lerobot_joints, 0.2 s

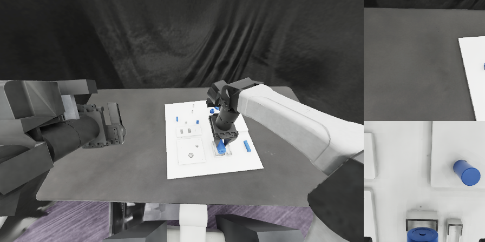R joints 20 122 103 -70 -1 17, 347 -108 67, 2 2 -100, 5 -100 -2, 29. L joints -1 73 72 -42 -1 0, 340 247 221, 73 0 -68, 0 -100 0, 73. Camera 157 37 547, 54 1 -84, -4 -100 -4
{"right_j1.pos": 20.1, "right_j2.pos": 121.7, "right_j3.pos": 103.0, "right_j4.pos": -69.8, "right_j5.pos": -0.6, "right_j6.pos": 17.4, "right_grip.pos": 39, "left_j1.pos": -0.8, "left_j2.pos": 73.2, "left_j3.pos": 72.4, "left_j4.pos": -41.8, "left_j5.pos": -0.6, "left_j6.pos": -0.2, "left_grip.pos": 99}

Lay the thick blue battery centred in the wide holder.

{"right_j1.pos": 20.2, "right_j2.pos": 123.0, "right_j3.pos": 102.3, "right_j4.pos": -69.3, "right_j5.pos": -0.5, "right_j6.pos": 17.5, "right_grip.pos": 0, "left_j1.pos": -0.8, "left_j2.pos": 73.2, "left_j3.pos": 72.4, "left_j4.pos": -41.8, "left_j5.pos": -0.6, "left_j6.pos": -0.2, "left_grip.pos": 99}
